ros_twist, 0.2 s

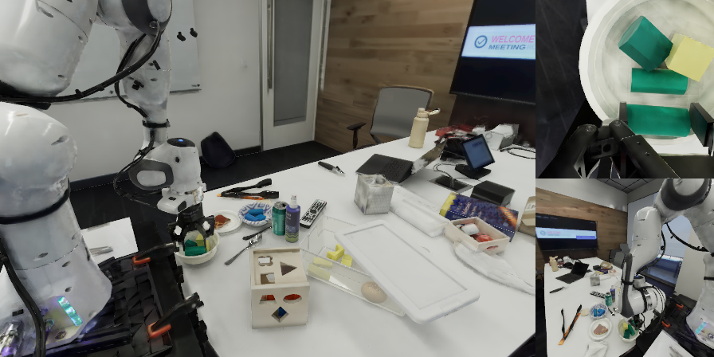R 295 191 73, -1 0 -100, 97 -23 -1, 59. Camera 138 -520 655, 46 77 -45, 86 -51 0

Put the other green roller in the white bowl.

twist: {linear: {x: 0.000, y: 0.000, z: 0.000}, angular: {x: 0.00, y: 0.00, z: 0.00}}
gripper: {position: 0.019}
